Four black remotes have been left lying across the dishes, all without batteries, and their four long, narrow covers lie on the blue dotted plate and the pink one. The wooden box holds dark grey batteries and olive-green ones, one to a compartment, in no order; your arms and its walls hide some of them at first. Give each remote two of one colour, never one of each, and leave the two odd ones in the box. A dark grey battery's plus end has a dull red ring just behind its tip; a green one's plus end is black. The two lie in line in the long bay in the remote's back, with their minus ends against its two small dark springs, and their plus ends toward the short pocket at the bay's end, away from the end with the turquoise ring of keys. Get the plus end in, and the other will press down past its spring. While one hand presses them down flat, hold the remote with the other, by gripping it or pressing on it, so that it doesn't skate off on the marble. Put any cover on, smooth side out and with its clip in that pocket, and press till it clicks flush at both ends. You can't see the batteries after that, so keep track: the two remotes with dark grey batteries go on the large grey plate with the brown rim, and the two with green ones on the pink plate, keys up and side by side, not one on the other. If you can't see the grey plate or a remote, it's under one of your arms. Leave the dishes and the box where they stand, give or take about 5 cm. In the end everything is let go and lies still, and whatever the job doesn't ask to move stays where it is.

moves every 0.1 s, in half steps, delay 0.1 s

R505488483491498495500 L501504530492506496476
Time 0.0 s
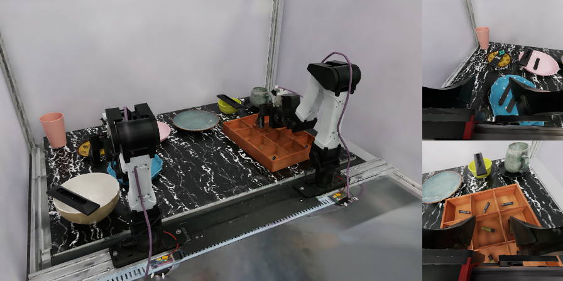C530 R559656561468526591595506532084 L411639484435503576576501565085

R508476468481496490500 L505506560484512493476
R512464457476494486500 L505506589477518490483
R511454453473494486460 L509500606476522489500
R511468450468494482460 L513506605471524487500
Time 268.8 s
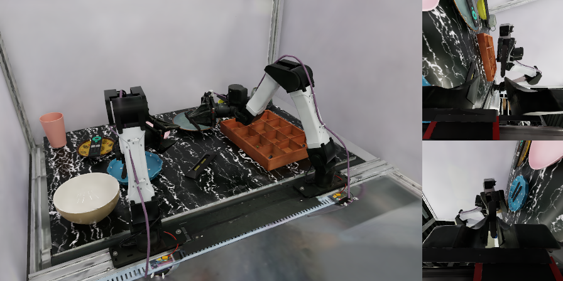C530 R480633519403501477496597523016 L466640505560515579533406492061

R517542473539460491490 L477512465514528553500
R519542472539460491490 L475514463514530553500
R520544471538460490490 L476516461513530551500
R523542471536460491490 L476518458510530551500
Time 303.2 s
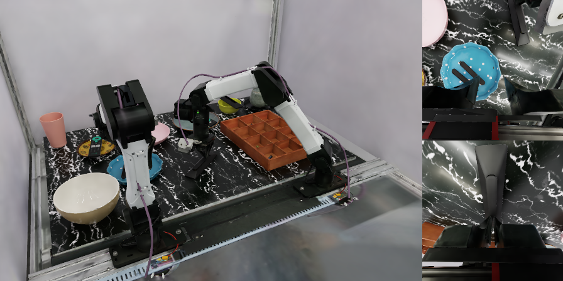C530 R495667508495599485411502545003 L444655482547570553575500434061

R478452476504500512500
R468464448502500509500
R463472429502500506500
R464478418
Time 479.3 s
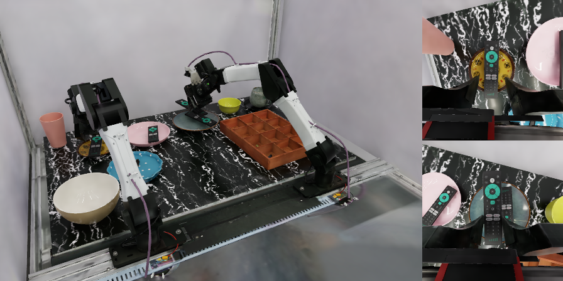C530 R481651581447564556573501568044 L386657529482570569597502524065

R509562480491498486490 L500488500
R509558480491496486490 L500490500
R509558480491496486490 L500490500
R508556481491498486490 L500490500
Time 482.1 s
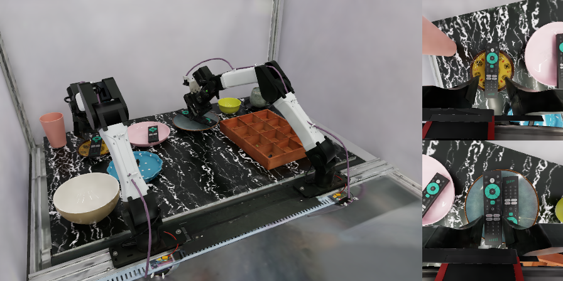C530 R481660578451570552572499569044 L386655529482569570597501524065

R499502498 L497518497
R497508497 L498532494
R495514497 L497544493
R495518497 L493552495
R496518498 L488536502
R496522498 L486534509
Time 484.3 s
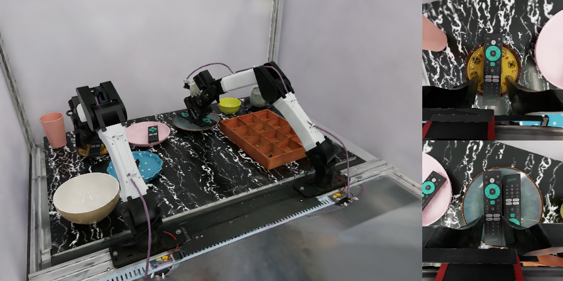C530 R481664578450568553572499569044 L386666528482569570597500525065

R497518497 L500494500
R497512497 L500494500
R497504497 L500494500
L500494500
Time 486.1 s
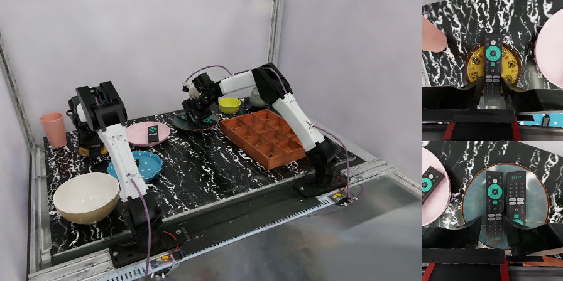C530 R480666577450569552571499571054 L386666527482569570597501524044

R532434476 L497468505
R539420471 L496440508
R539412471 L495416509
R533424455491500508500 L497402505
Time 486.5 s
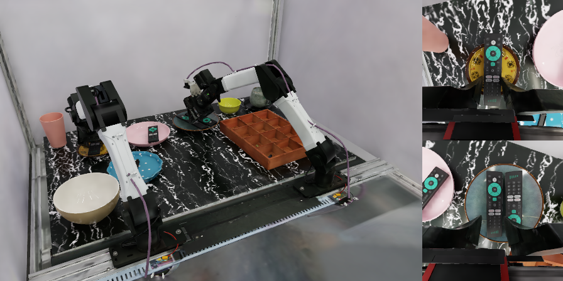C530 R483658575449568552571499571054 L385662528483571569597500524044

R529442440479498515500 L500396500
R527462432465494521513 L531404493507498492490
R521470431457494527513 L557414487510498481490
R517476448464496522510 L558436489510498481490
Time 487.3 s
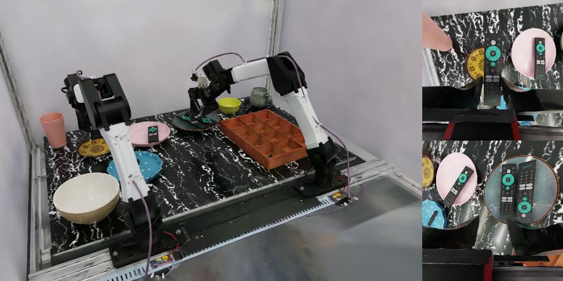C530 R485651563435568533565528571066 L395646524492570571595484526044

R517464445461494529500 L596476507521494462490
R515464452467496526500 L582470508523496468490
R517462451466494528500 L586464508523494465490
R515458452464494532500 L588462511527494463490
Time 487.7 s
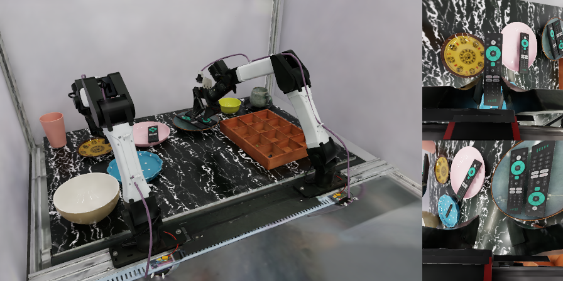C530 R487650557428566521561545566066 L406646522501567574590468528044

R512460457470494530500 L577470509523494468490
R513458456468494531500 L589472508523496465490
R513456453465494533500 L593468510525496461490
R512458457470494530500 L579472508522496467490
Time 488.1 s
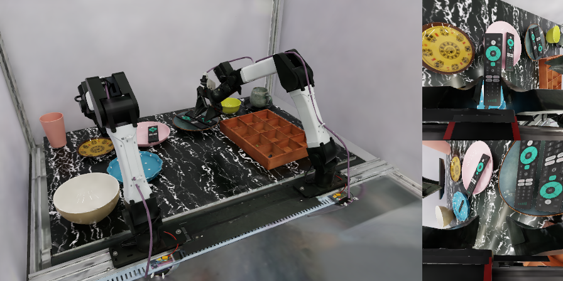C530 R488648551420559509552563558066 L419645520510561579582450529044

R513456453468494531500 L585468506524496463490
R513452453465492533500 L589464508527494463490
R513456456470492530500 L579470505523494468490
R515454455468492531500 L586466505523496465490
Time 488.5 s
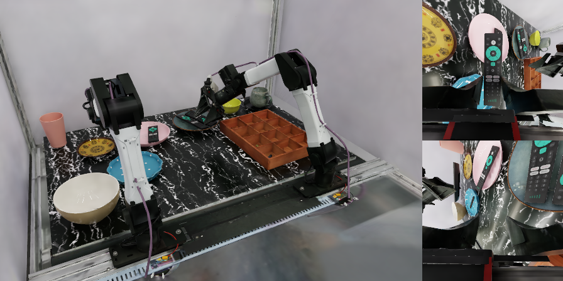C530 R489646546414550499544576548066 L430644519517554582571435528044

R516452453465492533500 L587460509527494463490
R517454455470494530500 L573466505525494467490
R517452455468492531500 L582466503524496463490
R517448455468492534500 L585462503527494460490
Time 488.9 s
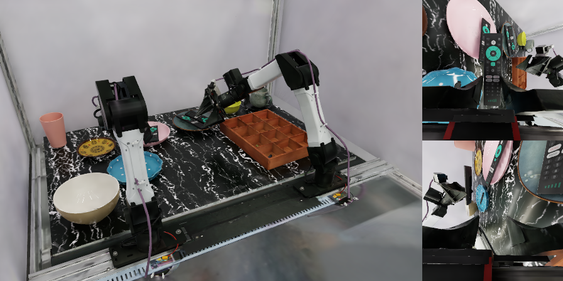C530 R490644541409540491534587537066 L441643518522546586559423526044

R517450458473492530500 L572464503525494467490
R520450455470492532500 L582462500525496464490
R519448454468490534500 L582456503528494462490
R518450459473492530500 L568460501525492467490
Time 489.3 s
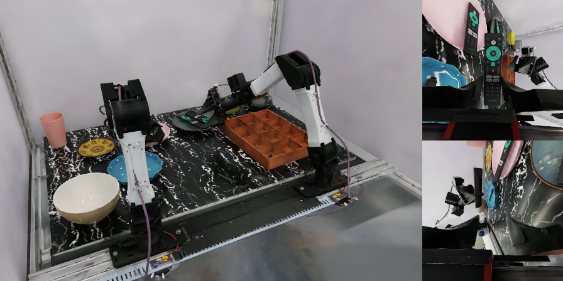C530 R491642537405528485524594525066 L451642517528537589546414522044

R517450458471490531500 L576460498525490464490
R514450457470490532500 L574456499528488462490
R516460459473492527500 L560456501526488469490
R497472456475492523500 L563456498526488466490
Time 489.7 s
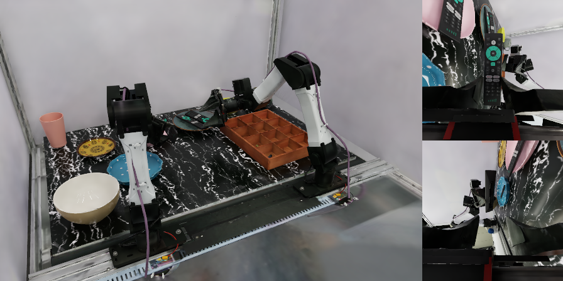C530 R491635532402511481508599512066 L466641515533527591530406517044

R483484457477492519500 L554456503526486466490
R472494453477492513500 L554464500523486465490
R482502458481494508500 L540476498519488472490
R494502474485498504500 L528482500515488475490
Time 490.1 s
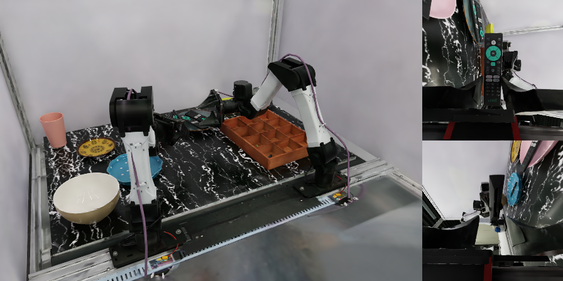C530 R487633527403502476501600506066 L474637514534516593518402511044

R505504491490502500500 L520486499514486479490
R507512497492504499500 L523490497512488480490
R507518497492504496500 L526494494510490481490
R507520497491504495500 L519494495509490482490
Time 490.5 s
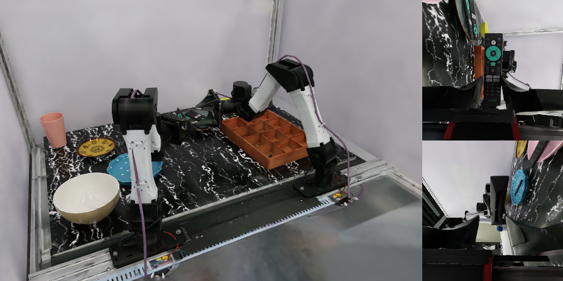C530 R487631526403499475498600505066 L478636514533510594510401507044

R506520498491502495500 L515494496509490482490
R503514500495502497500 L513494494509490485490
R501506502 L515496493509492485490
L512498493507492487490
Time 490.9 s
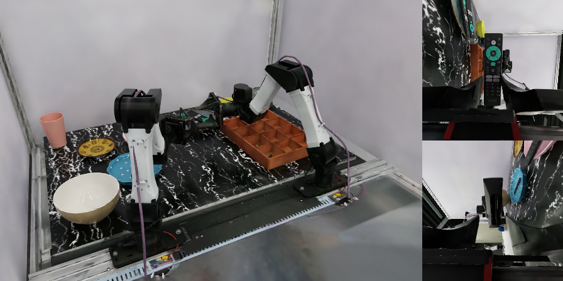C530 R488634525403501476500600501066 L481635514531506595505400505044

L507498492507492489490
L501500494505492491490
L498500494505494493490
L498502494503494495490
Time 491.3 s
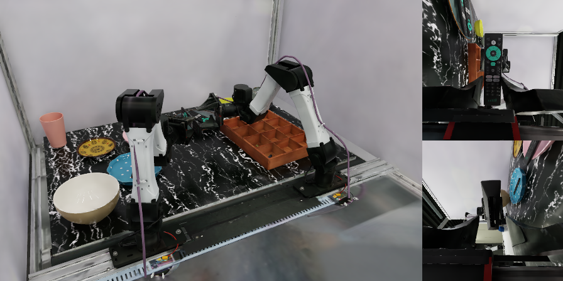C530 R488634525403501476500600501066 L482634514530505595502400504044

L499504493503494495490
L501504494502496496490
hold
L500490500
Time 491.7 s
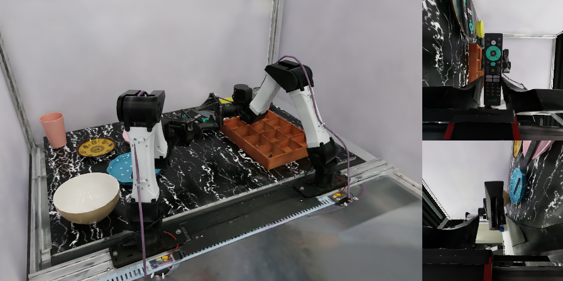C530 R488634525403501476500600501066 L482636514529504596500400504044

L498490501
L500496500
hold
hold
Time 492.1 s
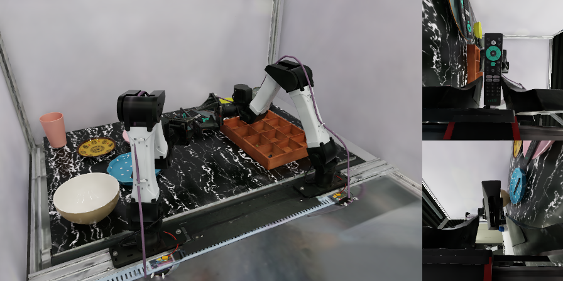C530 R488634525403501477500600501066 L481635514528503596500400503044

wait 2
R495498497
R487498493
R480498491
R473498486
R469498484
R467498485
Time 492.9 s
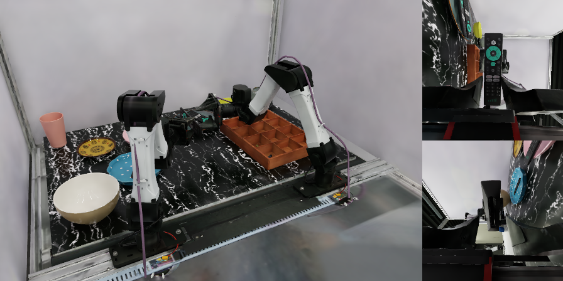C530 R486634524403501476500600501066 L481635514528503596500400503044

R474498493
R475498497
R473498499
R473498499
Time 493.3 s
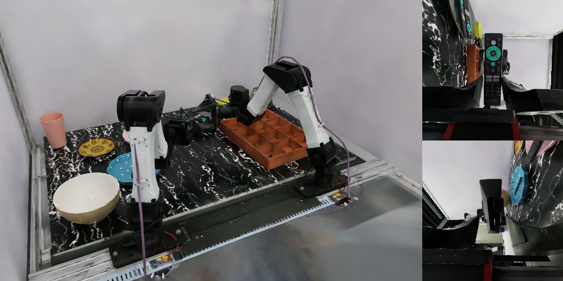C530 R484634522403501477501600501066 L481635514528503596500400503044

R469496497
R469498497
R469500497502498499500
R474502500
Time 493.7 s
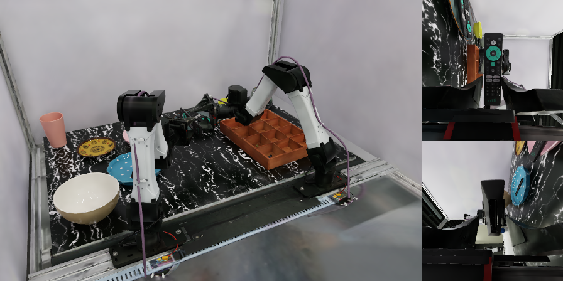C530 R481633521403500476500600501066 L481635514528503596500400503044

R478504502
R484506503
R485508504
R485506504
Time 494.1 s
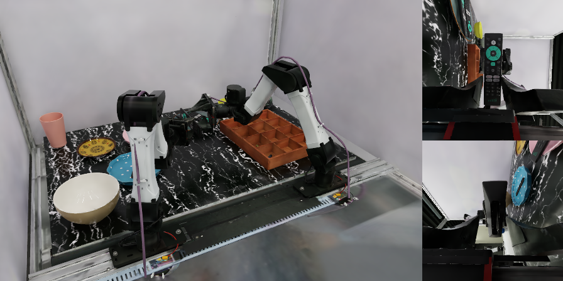C530 R481633521403501476501600501066 L481635514528503596500400504044

R485506504
R487506503
R492506499
R497504500
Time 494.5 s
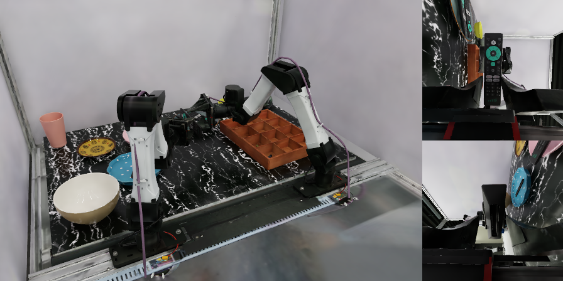C530 R479634521403501475501600501066 L481635514528503596500400504044

hold
hold
hold
R501498502501500502462
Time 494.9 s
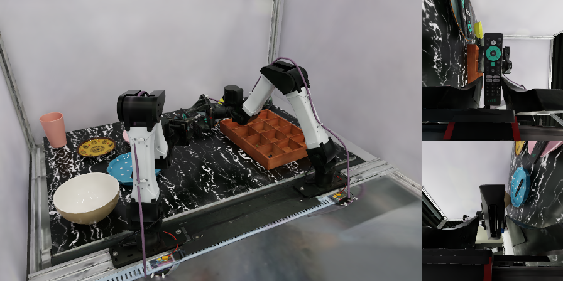C530 R479634521403501475501600501066 L481635514528503596500400504044

R500498500501500502462
R500498500501500502472
R500498500500500503486
R500498500500500503486
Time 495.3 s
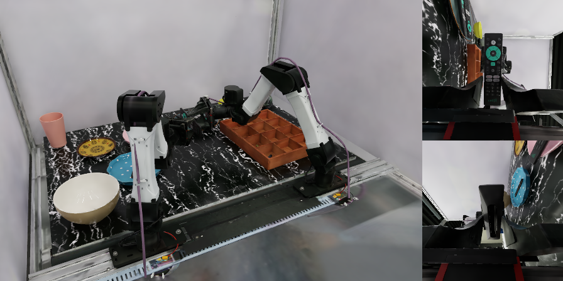C530 R479634521403502475501600502044 L481635514528503596500400503044

R501498502500500503486
R500496500
R500494500
R500494500
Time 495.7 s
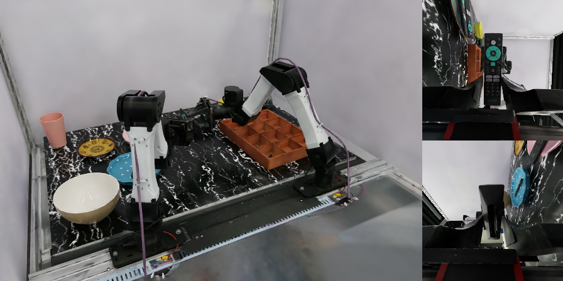C530 R479635521403501475501600501044 L481635514528504596500400504044

R500494500 L502496499
R500494500
R500494500
R500494500
R501494502
R500496500
R500496500
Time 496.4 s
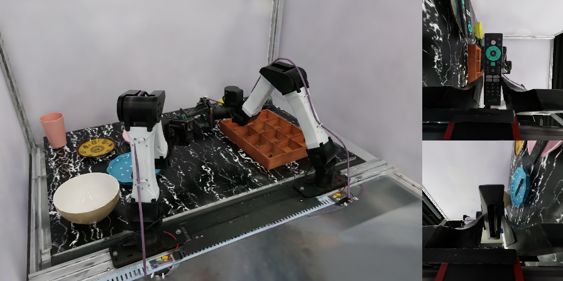C530 R479634521403501475501600501044 L481635514528503596501400503044

R500496500
hold
hold
hold
L500498500502500499522
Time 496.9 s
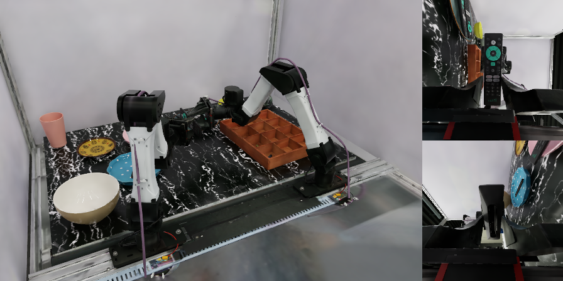C530 R479634521403501475500600502044 L481635514528503596501400503044

L500500500502500499522
L500500500502500499520
hold
R500504500
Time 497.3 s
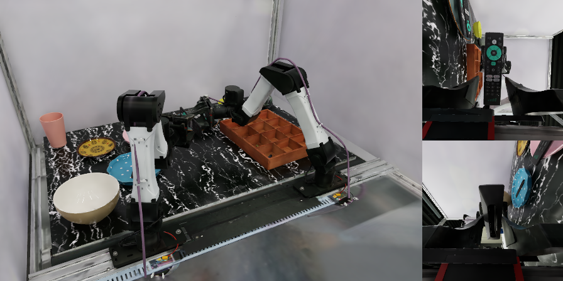C530 R479633521403499476499600503044 L482634514529502596499400502065

R500504500 L498506501
R500504500 L498506501
L480508491
R500504500 L458508480
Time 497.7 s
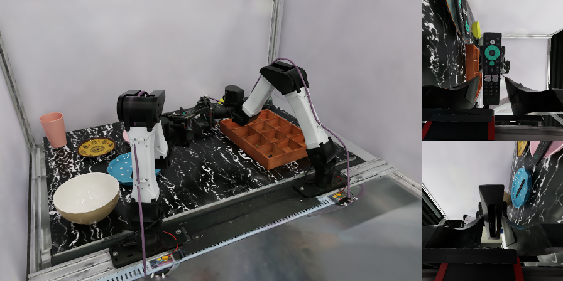C530 R479633521403500476499600502044 L482634513529501596499400501065

L442510470
L431502466
L448494468504510515500
L468494470507520528500
